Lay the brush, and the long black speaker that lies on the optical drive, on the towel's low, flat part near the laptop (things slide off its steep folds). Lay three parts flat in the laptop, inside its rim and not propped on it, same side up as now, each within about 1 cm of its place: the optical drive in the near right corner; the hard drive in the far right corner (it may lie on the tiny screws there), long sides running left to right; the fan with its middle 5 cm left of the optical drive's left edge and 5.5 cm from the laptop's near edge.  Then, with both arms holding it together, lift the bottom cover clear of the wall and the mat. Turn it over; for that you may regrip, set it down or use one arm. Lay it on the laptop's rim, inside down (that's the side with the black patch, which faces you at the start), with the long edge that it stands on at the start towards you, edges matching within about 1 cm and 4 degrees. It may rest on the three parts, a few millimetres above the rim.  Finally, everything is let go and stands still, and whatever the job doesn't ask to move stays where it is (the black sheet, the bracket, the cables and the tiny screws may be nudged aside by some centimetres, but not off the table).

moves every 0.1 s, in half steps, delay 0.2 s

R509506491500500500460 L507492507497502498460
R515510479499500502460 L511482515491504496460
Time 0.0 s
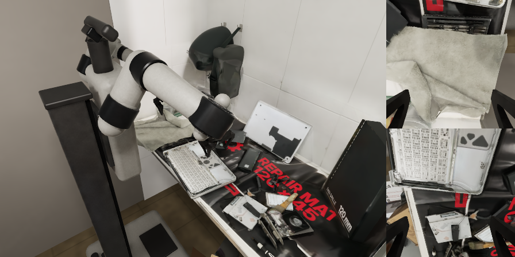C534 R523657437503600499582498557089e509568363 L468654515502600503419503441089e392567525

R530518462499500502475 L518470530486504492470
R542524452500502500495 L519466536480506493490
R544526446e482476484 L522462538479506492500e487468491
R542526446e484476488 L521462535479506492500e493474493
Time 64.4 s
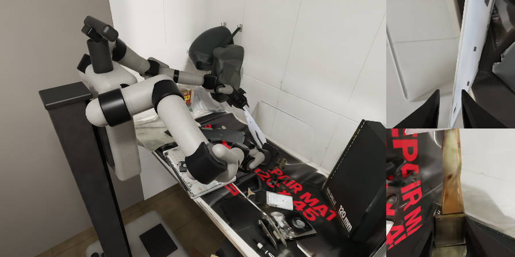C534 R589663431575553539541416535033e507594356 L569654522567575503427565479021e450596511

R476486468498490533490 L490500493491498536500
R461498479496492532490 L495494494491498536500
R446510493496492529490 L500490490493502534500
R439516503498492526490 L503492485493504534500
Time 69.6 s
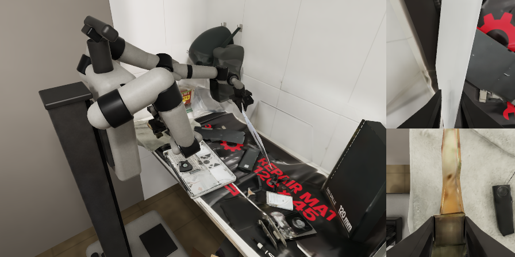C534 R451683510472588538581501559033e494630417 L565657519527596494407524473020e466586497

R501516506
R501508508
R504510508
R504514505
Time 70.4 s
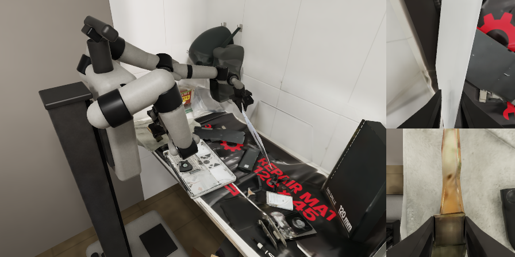C534 R450690511472588538581501559033e492631417 L565657519527596494407524473020e466586497

R505506506
R505504506
R505502506
R504500505
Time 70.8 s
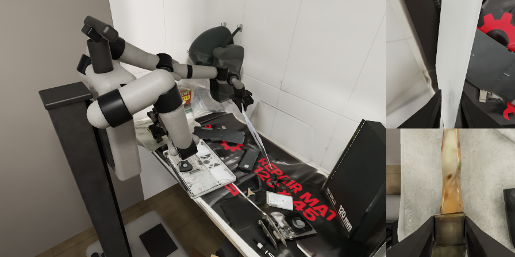C534 R450692511472588538581501559033e491632417 L565657519527596494407524473020e466586497

R505500504
R505500504
R505500504
R503500502
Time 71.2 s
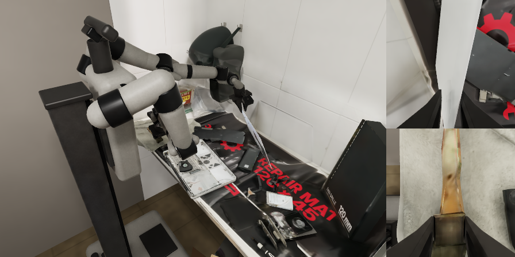C534 R450692511472588538581500558033e491632417 L565657519527596494407524473020e466586497

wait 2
L500500500500500500495
L500500500500500500495
L500500500500500500492
L500500500500500500494
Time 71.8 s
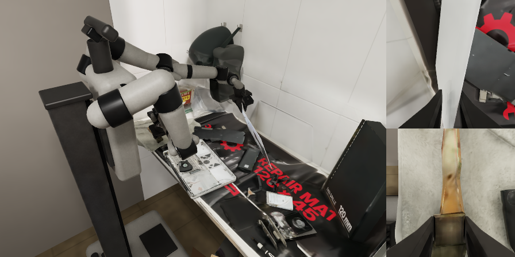C534 R450692511473588539581499558033e491632417 L565657519527596494407524473017e466586497

L500500500500500500495
L500502500500500500495
L500500500500500500495
L498502499500500503495
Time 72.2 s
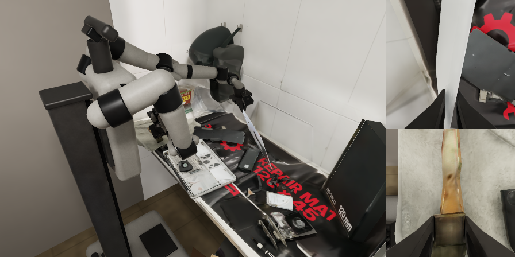C534 R450692511473588539581499558033e491632417 L565657519527596494407525473011e466586497

L496504502500500503495
L494504501499500502495
L494506501499500502495
L496506502499500502495
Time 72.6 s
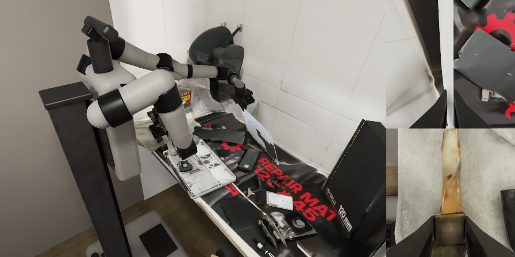C534 R450692511473588539581499558033e491632417 L566655520528596495407526473007e466586497

L497506500499500502506
L497506498
L496506499
L497506500
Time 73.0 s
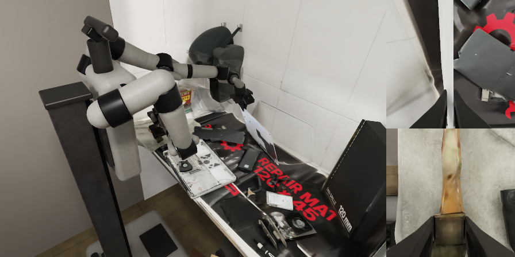C534 R450692511473588539581499558033e491632417 L566655520528596495407526473007e466586497

L497504500
L497506500
L497506500
L497506500
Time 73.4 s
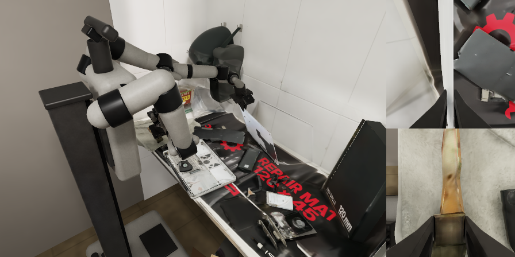C534 R450692511473588539581499558033e491632417 L566655520528596495407525473007e466586497

L497504500
R500500500500500500524 L497504500499500502514
R500500500500500500524 L497504500500500503508
R500500500500500500517
L511486498
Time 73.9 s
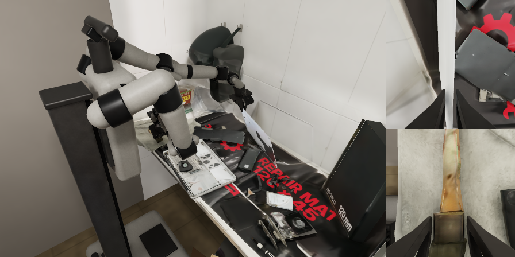C534 R450692511473588539581499558045e491632417 L564657520526596494407523473014e466587497

L509486501
L506492499
L505494496
L506492499502500494500
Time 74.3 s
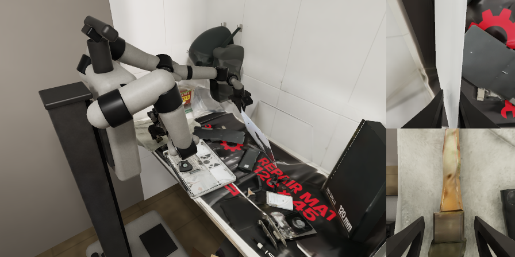C534 R450692511473588539581499558054e491632417 L564658521525597494407523472016e466587497

L506494499501500491500
R500482500 L504494508504498488500
R500462500 L501498508505498486500
R505442494 L499502512504496488500
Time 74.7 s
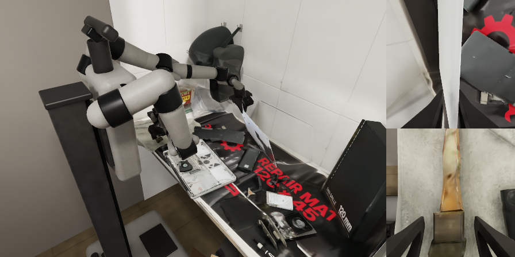C534 R450692511473588539581499558054e492631417 L566657518529595494407527474016e465586498

R514432488496498499500 L499502512504496488500
R517450487 L499504509504498491500
R532470476495496496500 L497512508
R542482459492494497500 L498518503500498497500
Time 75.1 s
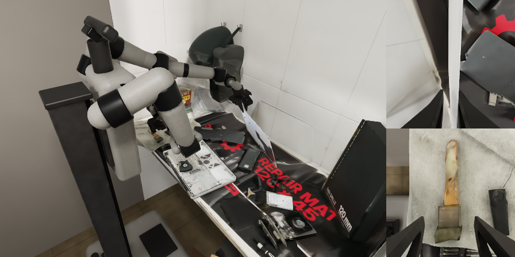C534 R451680511473588540581498559054e495629417 L567656519538593498410536475016e462587502

R558492451489492495500 L499522502
R560496452491492496500 L499526502
R561498453492494494500 L497520500
R558500454492494494500 L499512494
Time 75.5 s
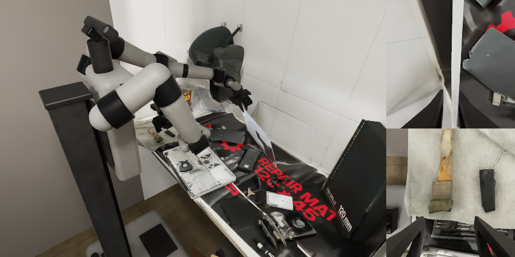C534 R460677504475590535578498562054e502622413 L567657521540592499411538475016e461587502

R556500454492492497500 L498508496
R556500454492492497500 L498508496
R557502452491492496500 L497510498
R554500453491492496500 L497510498
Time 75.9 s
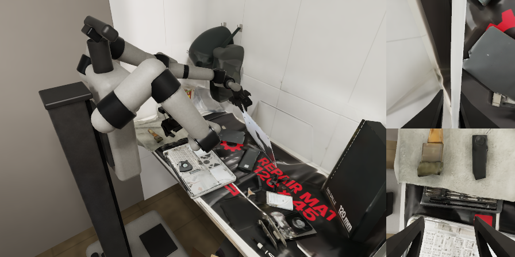C534 R472676496477592531575497566054e510613406 L567658521540592499411538474016e462588501

R552500452492492494500 L497508498
R555500451492492494500 L497506498
R555500451492492494500 L498504499
R557500452492492494500
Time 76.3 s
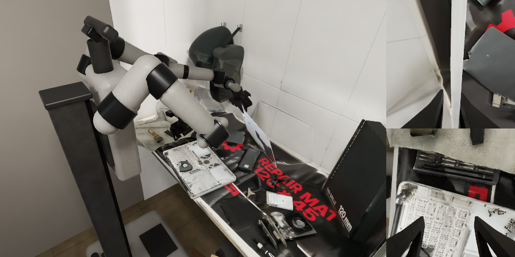C534 R484676488480595525571497570054e515604399 L567658520540592499411538475016e462588501

R555500451491492496500
R557500452491492496500
R558502451492492494500
R559502449492494494500
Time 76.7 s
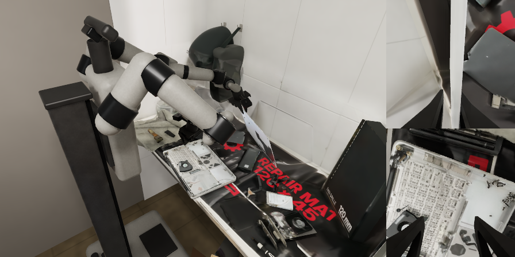C534 R494676480482596521567497574054e517595392 L567659520540592499411538475016e462588501

R558502451491494496500
R558502451491494496500
R558502451492494494500
R556502450491492496500
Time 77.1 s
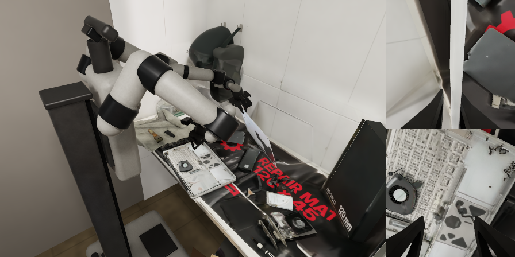C534 R506676471485598516563497578054e518587386 L567659520540592499411538475016e462588501

R556500450489492495500
R558500451490494493500
R555502451492494494500
R556502450494494495500
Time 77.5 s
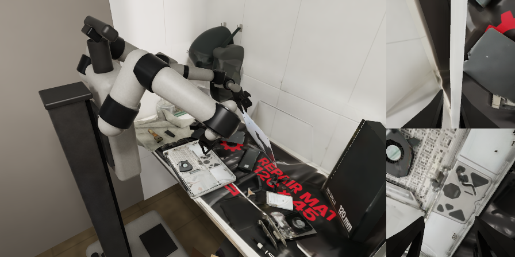C534 R518677463489599511558497582054e517582381 L567659520540592499411538475016e462588501

R556500450495494494500
R558498451493494493500
R557498452493494493500
R557498452493494493500
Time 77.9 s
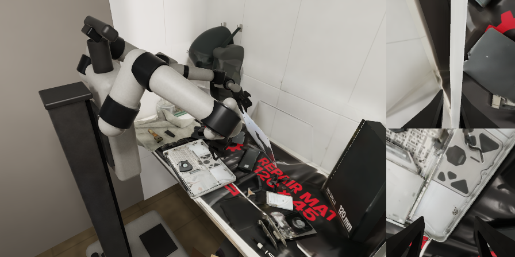C534 R529677454493599508553497585054e516578377 L567659520540592499411538474016e462588501

R558498454495494494500
R561496453495494494500
R560498452493494493500
R558498454493494493500
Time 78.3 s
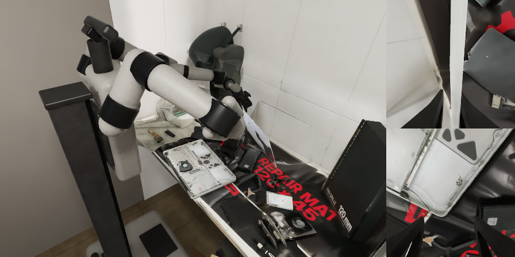C534 R540678445498600505548497588054e515575374 L567659520540592499411538474016e462588501

R557496455495494494500
R558498454495494494500
R557500452495494494500
R557498455495496494500
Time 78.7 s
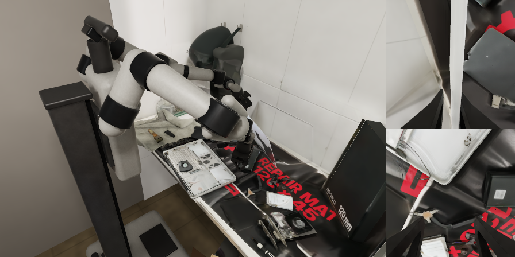C534 R552677437504600502543497590054e514574372 L567659520540592499411538474016e462588501

R555502456495496494500
R553502457496494492500
R553502457496494492500
R555502456496494492500
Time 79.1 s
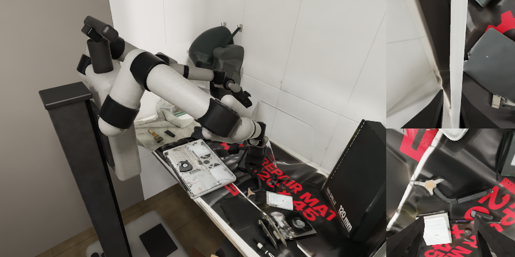C534 R564677428509600498539498592054e514574372 L567659520540592499411538474016e462588501

R555502458497494493500
R553502462496492495500
R550506465496492495500
R545510469496494495500
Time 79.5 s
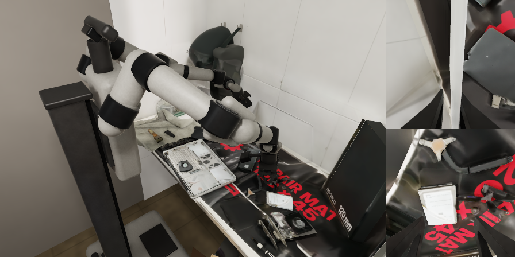C534 R577676418515599496534499594054e515575372 L567659520540592499411538474016e462588501

R525510483
R517518490500498497500
R520522492501496498500
R519524484498496499500
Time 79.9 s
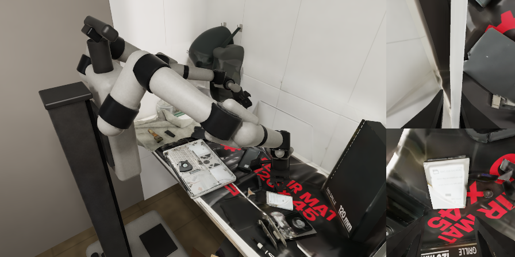C534 R585678412519598494531500595054e516578374 L567659520540592499411538474016e462588501

R510516490
R499516504
R499518509
R498520503
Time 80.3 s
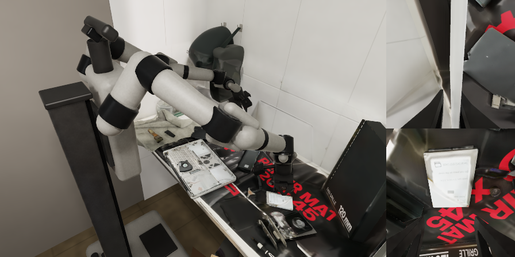C534 R588681410520598494529500596054e517581376 L567659520540592499411538474016e462588501

R499518502
R500514503
R500512503
R499514502
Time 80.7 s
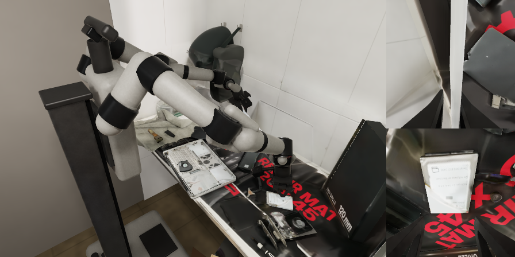C534 R588684410520598494529500596054e517583377 L567659520540592499411538474016e462588501

R499514502
R498510503
R499504504
hold
